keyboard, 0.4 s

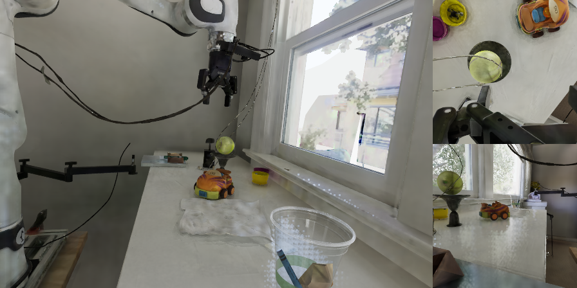R 0 -21 773, 0 100 0, -75 0 -67, 88. Camera 232, 1 13 99, 100 -8 0

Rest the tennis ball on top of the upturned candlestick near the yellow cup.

> x1
